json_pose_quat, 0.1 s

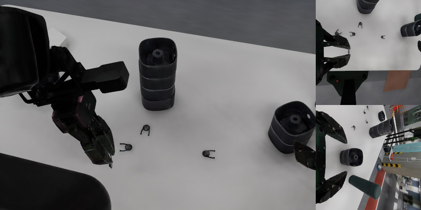R 563 -337 95, 64 51 -57, 62 -78 0, 94. L 410 59 99, -12 -42 -90, -97 -14 20, 20. Camera -13 -144 951, 55 13 -83, 23 -97 0
{"right": {"position": [0.563, -0.337, 0.095], "rotation": [0.152, -0.838, -0.291, -0.436], "gripper": 0.094}, "left": {"position": [0.410, 0.059, 0.099], "rotation": [0.205, 0.749, -0.624, 0.090], "gripper": 0.020}}

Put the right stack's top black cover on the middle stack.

{"right": {"position": [0.563, -0.336, 0.094], "rotation": [0.153, -0.839, -0.290, -0.435]}, "left": {"position": [0.408, 0.065, 0.100], "rotation": [0.179, 0.657, -0.728, 0.081], "gripper": 0.000}}
